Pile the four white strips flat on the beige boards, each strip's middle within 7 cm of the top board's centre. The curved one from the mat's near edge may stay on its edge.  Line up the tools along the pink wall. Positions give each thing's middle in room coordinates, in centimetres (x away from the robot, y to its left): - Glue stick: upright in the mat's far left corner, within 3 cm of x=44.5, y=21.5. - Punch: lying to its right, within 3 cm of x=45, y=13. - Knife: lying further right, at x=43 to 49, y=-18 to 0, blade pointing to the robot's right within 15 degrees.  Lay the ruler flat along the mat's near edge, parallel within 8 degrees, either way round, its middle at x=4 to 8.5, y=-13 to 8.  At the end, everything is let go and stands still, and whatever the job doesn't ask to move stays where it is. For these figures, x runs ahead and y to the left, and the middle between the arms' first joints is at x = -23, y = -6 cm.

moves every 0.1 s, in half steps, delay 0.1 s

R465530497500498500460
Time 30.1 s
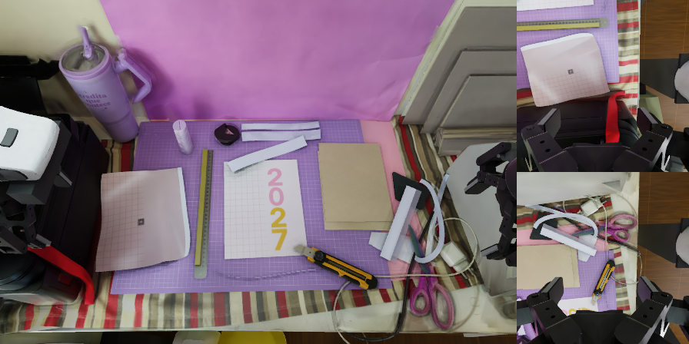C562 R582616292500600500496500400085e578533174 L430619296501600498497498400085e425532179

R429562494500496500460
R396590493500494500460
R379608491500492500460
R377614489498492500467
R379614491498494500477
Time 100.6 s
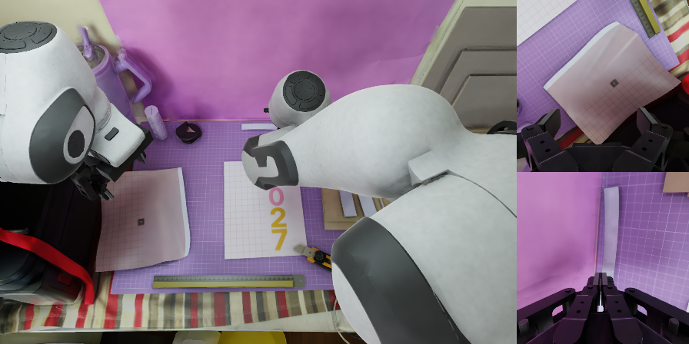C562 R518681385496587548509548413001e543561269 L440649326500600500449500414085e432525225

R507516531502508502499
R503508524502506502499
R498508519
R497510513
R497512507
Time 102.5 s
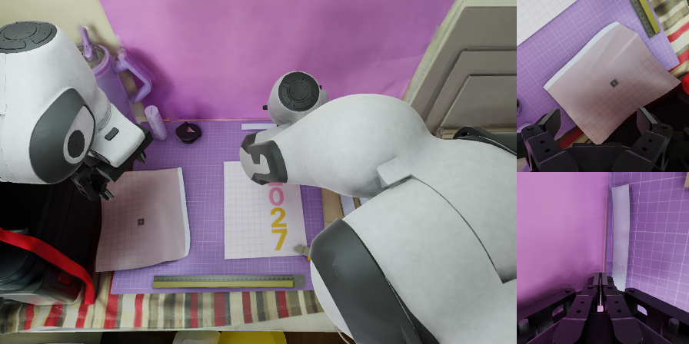C562 R519684390498587550505550414001e540568272 L440649326500600500449500414085e432525225

R501528506
R501528506
R500526508
R498520511
R496514511
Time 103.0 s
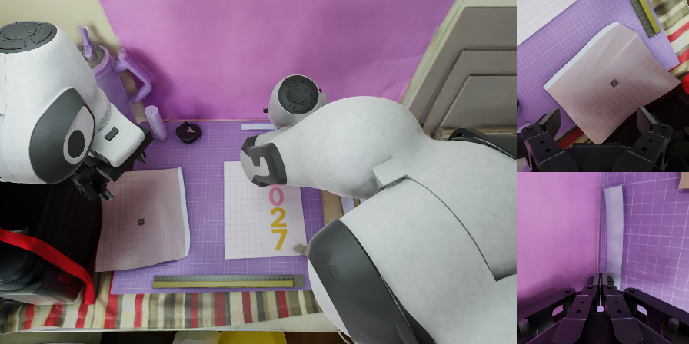C562 R520687390499587549505549413001e540568272 L440649326500600500449500414085e432525225

R497510513
R496508511
R498508498
R499510484
R500508469
R501508457
R503506444
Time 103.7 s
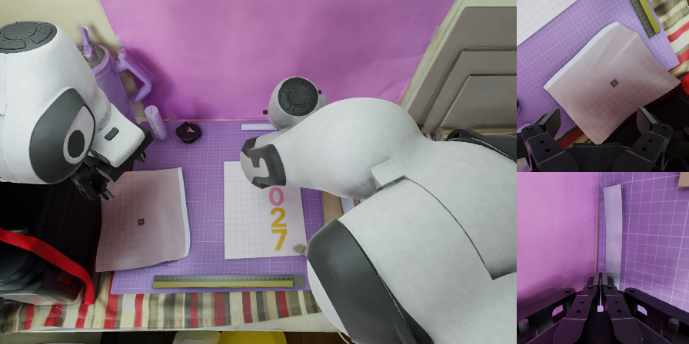C562 R519688389498587549505549413001e540569272 L440649326500600500449500414085e432525225

R504506432
R504506423
R507506419
R508506433
R509506447
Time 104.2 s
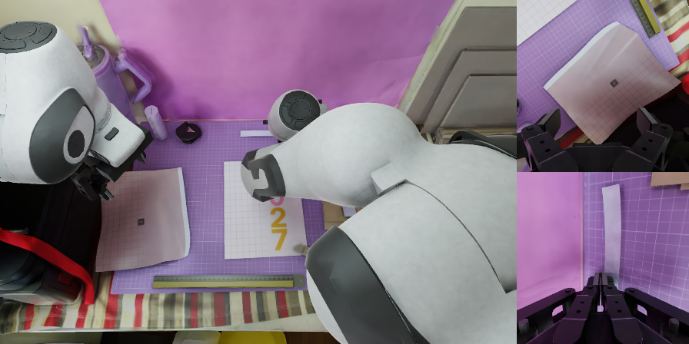C562 R519688383497586551506551414001e539566270 L440649326500600500449500414085e432525225

R510506459
R509506467
R504482469494502501538
R496456472488502501538
R481452475475502499535
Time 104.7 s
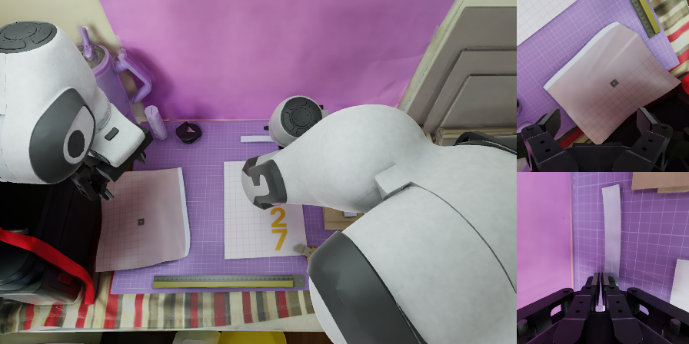C562 R519687379497587549506549413009e539563268 L440649326500600500449500414085e432525225

R467450480463502500526
R450458486453502498517
R440468494447502499508
R437482503449502499500
R441494510453504500500
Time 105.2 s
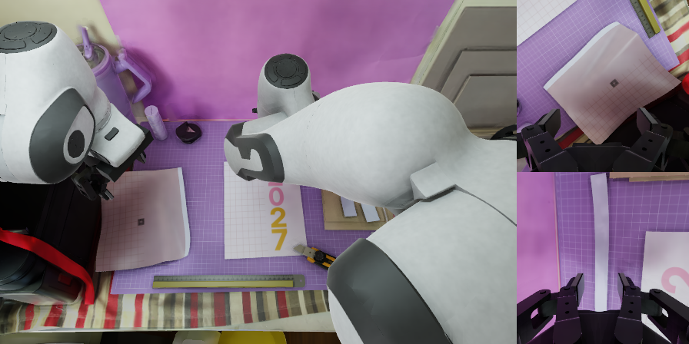C562 R514682373499596527505527404039e541557265 L440649326500600500449500414085e432525225

R453520518461504500500
R460542525467506499500
R473544528479504498500
R482534532490504500500
R488520531
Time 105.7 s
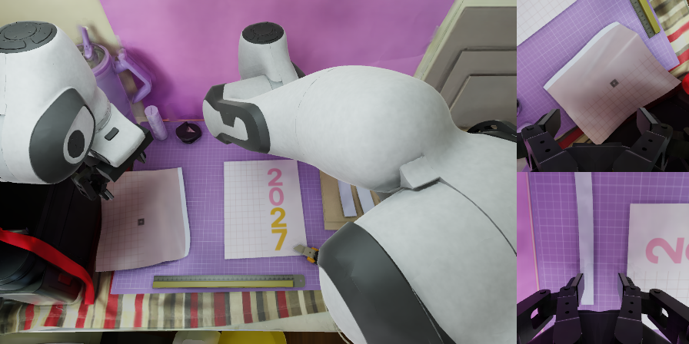C562 R506683370501600501505501400039e541564270 L440649326500600500449500414085e432525225

R492504528
R495496526
R495494524
R496494521
R497496517
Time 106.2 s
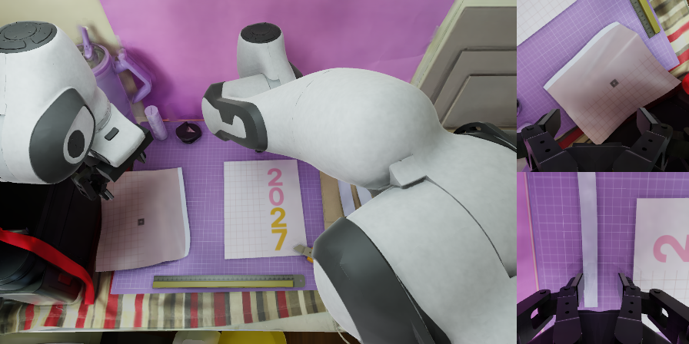C562 R505685372500600500504500400039e541568272 L440649326500600500449500414085e432525225

R496498511
R497500505
hold
hold
hold
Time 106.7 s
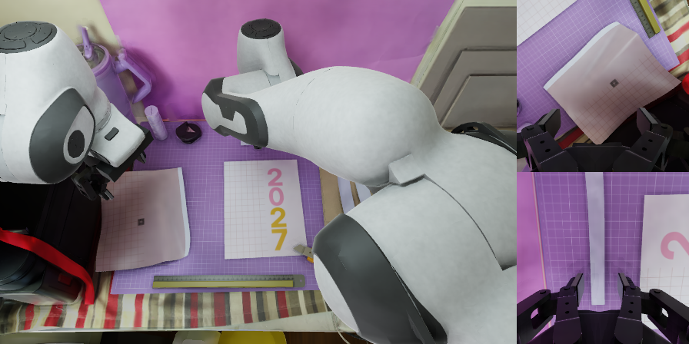C562 R504685374499600500503500400039e541569273 L440649326500600500449500414085e432525225

R504498499
R504498499
R504498499
R504498499
R504498499
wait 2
R498498502
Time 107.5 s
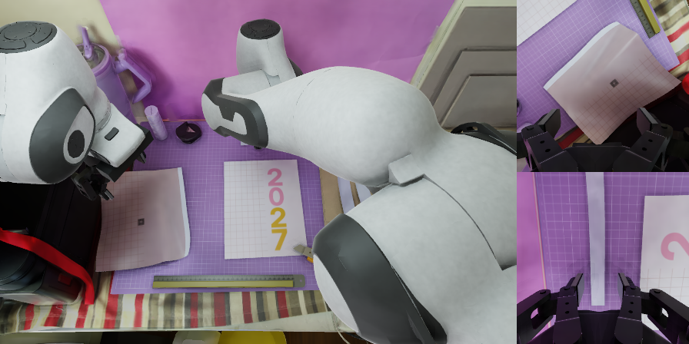C562 R504685374500600500503500400039e541569273 L440649326500600500449500414085e432525225

R493498508
R493498508
R493498508
R495508505
R496518503
R496526503
R496528503
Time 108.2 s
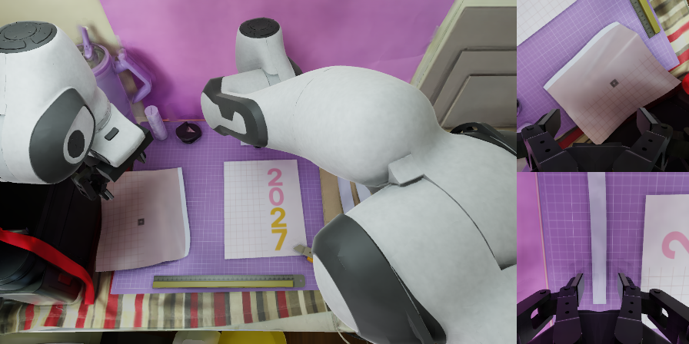C562 R504685374500600500503500400039e541570273 L440649326500600500449500414085e432525225

R495526505
R493520508
R492514510
R492510512
R492506512
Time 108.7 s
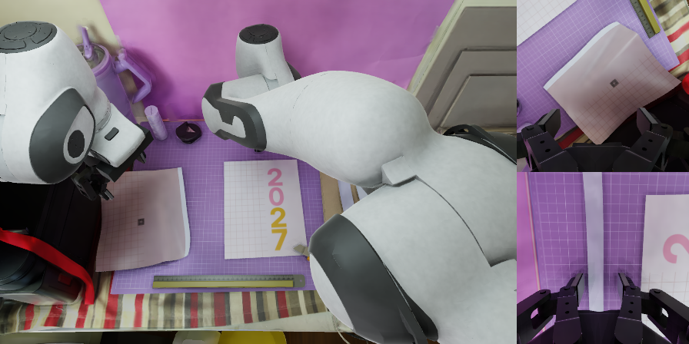C562 R505688373501600499503499400039e541571274 L440649326500600500449500414085e432525225

R492506510
R492506510
R493508508
R495506507
R497504505
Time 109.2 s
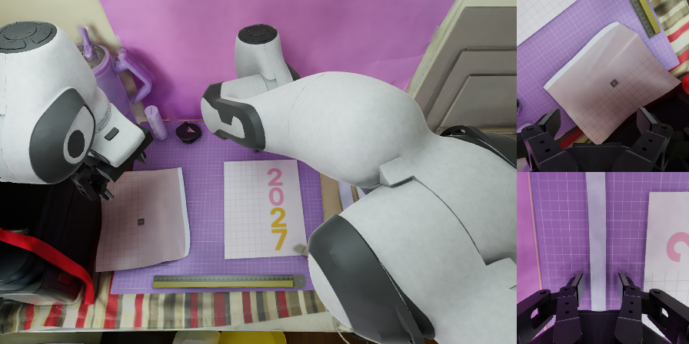C562 R504688374501600500503500400039e541572274 L440649326500600500449500414085e432525225

R499502504
hold
hold
hold
hold
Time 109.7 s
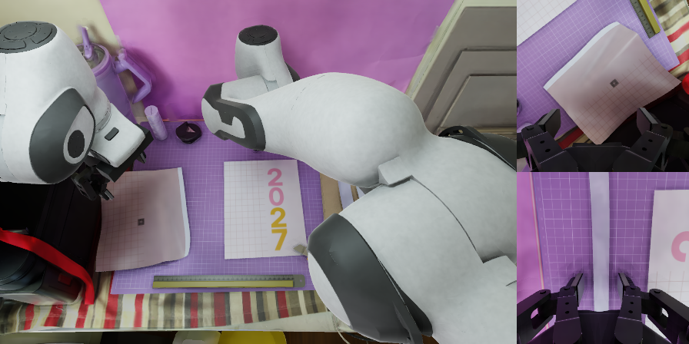C562 R504689375500600500503500400039e541573275 L440649326500600500449500414085e432525225

R500498498498500500461
R502498498498500500461
R502498498498500500464
R502498498498500500474
R502500498498500500483
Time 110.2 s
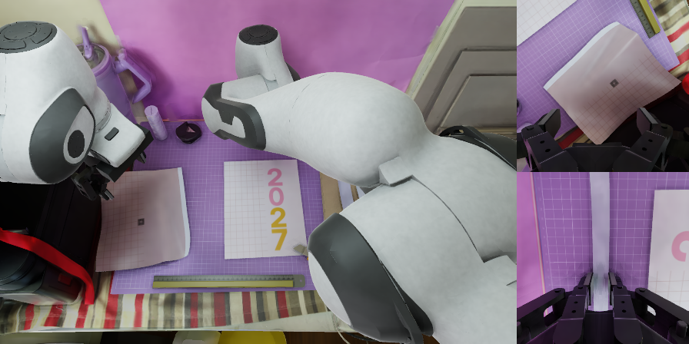C562 R504689375500600500503500400017e541573275 L440649326500600500449500414085e432525225

R501500496498500500484
R499490496498500500484
R497480496
R497454496
R499428494
R502434491
R506448489
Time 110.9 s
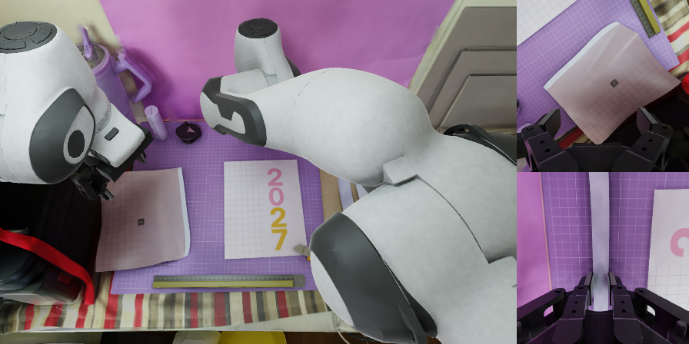C562 R503685376499600500503501400017e541572274 L440649326500600500449500414085e432525225

R508470488
R512488487
R511496485
R511496485
R510496488
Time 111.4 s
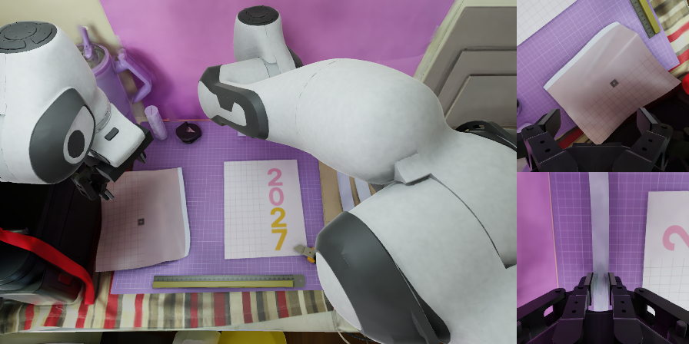C562 R502680376498600500503500400017e542569273 L440649326500600500449500414085e432525225

R510494490
R509494492
R507492494
R503494495
hold
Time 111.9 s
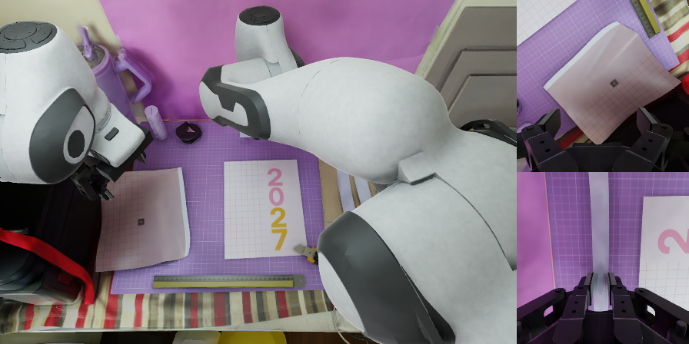C562 R503680375499600499503499400017e542568273 L440649326500600500449500414085e432525225

hold
hold
hold
R498502502
R499502504
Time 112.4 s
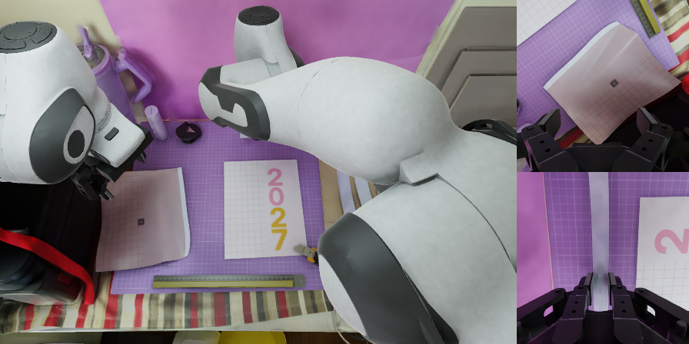C562 R504679374500600499503499400017e542567272 L440649326500600500449500414085e432525225

R499502504
R499502504
R499502504
R499502504
R529500494502530500490
R562496483502562500490
R588496471502584500490
R598494461501596504490
R596492453501600506490
R595494447503602505490
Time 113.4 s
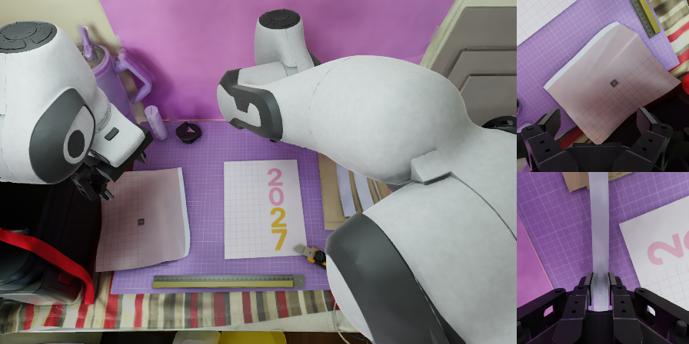C562 R515680373503600499468500405017e543564271 L440649326500600500449500414085e432525225

R593494446503602505490
R590496444504602507490
R589496446504602507490
R589496448504604507490
R586502451503598505486
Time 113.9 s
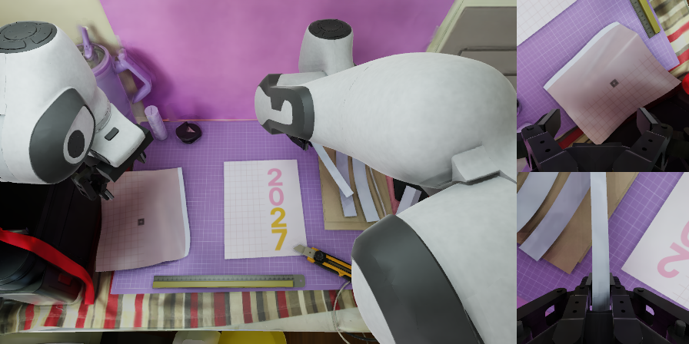C562 R537679365503600498413502450009e546555266 L440649326500600500449500414085e432525225

R580506452505594505500
R557522461505572505500
R535534470505552505500
R512534481503530505500
R500532490503516504499
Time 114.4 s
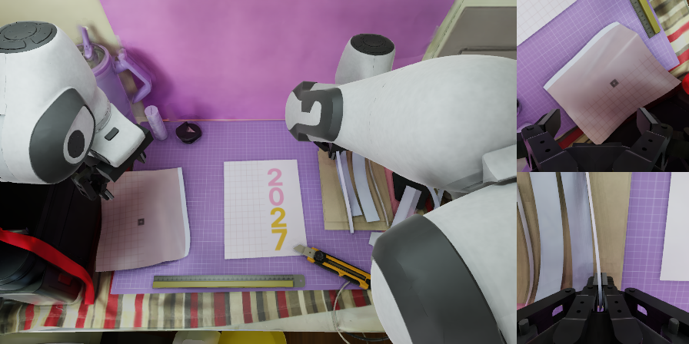C562 R551681359502600498400502495001e548552263 L440649326500600500449500414085e432525225

R495528497505508503499
R492528502505506503499
R491526504505504503499
R491522504503504504499
R493520504
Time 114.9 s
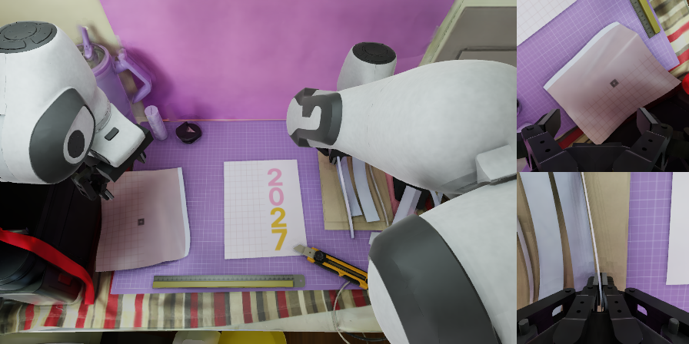C562 R552684357502600498400502501001e548552264 L440649326500600500449500414085e432525225

R493516506503504504499
R493516506505502503525
R493516506505502503525
R495514503503502504522
R496512501500500502513
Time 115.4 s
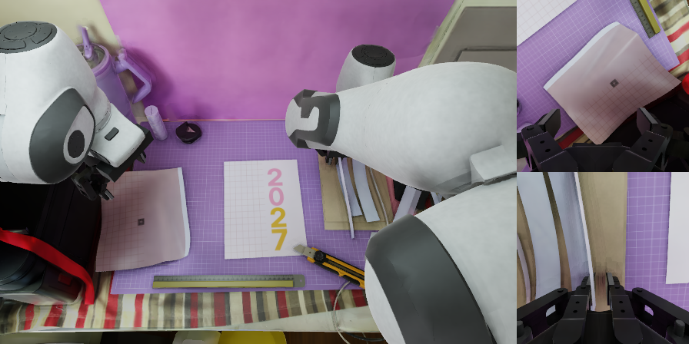C562 R551685358501600499400501502017e547553264 L440649326500600500449500414085e432525225

R500506500
hold
R501498504
R500496502
R500496502
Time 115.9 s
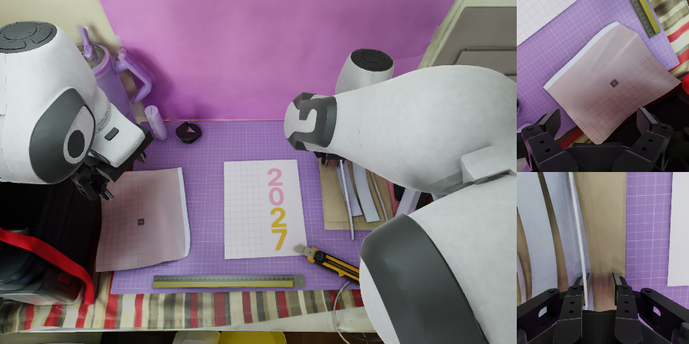C562 R551687358500600500400500502026e547553264 L440649326500600500449500414085e432525225

R498496502
R496496503
R496496501
R496496501
R498496500
hold
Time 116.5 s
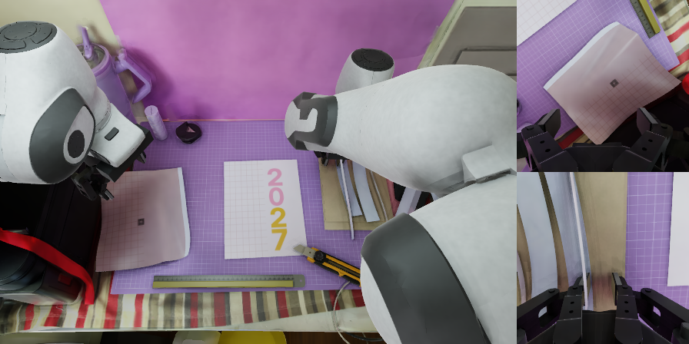C562 R551687358500600500400500502026e547553265 L440649326500600500449500414085e432525225

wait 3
R492498502
R485498505
R484496520
R489496533
R493498544
R499502551
R502510540
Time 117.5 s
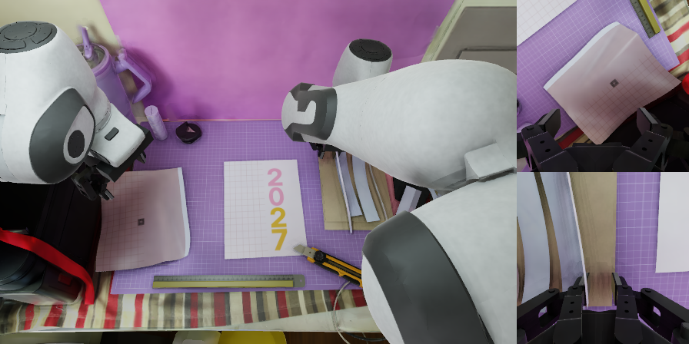C562 R548684362498600501400498501026e548554265 L440649326500600500449500414085e432525225

R503516526
R502518512497502495500
R501518506497502495500
R501514504
R503512504
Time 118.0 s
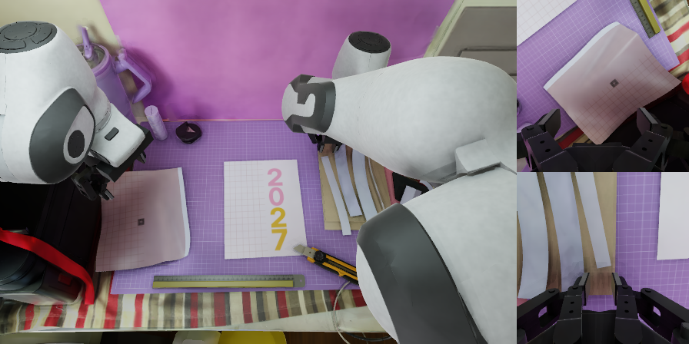C562 R548684366498600501400498501026e547556267 L440649326500600500449500414085e432525225

R503506504
R504502501
R504498501
R504496499
R504496499
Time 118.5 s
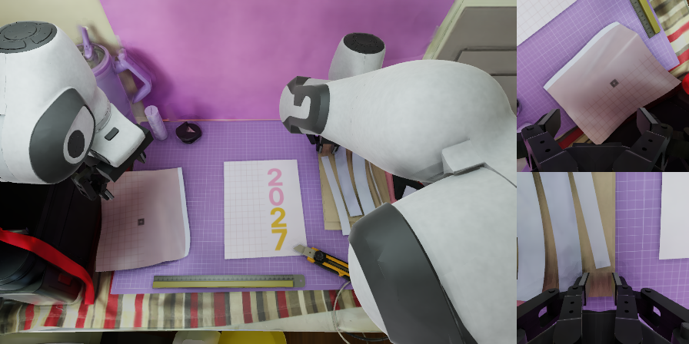C562 R548686367500600500400500502026e547558268 L440649326500600500449500414085e432525225

R504496497
R504496497
R502498498
R499498496
R499498496
